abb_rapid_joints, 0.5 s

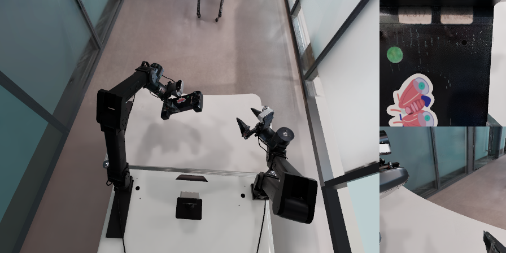R joints -15 57 8 51 -53 5, 288 -222 177, 76 65 -4, 64 -76 -9, 88. L joints -15 115 93 -60 45 73, 371 80 117, -10 -71 -69, -99 5 10, 79. Camera -174 5 920, 47 2 -88, 6 -100 1
T_ROB_R: MoveAbsJ [-14.8,56.8,7.9,51.1,-52.7,4.8], vmax, fine, tool0;
T_ROB_R: g_MoveTo 87.8;
T_ROB_L: MoveAbsJ [-15.2,114.6,93.3,-59.6,44.8,73.2], vmax, fine, tool0;
T_ROB_L: g_MoveTo 79.3;

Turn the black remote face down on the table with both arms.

T_ROB_R: MoveAbsJ [0.0,87.1,27.3,75.4,-74.5,13.2], vmax, fine, tool0;
T_ROB_L: MoveAbsJ [-21.0,98.3,52.9,21.4,69.4,23.6], vmax, fine, tool0;
T_ROB_L: g_MoveTo 38.6;
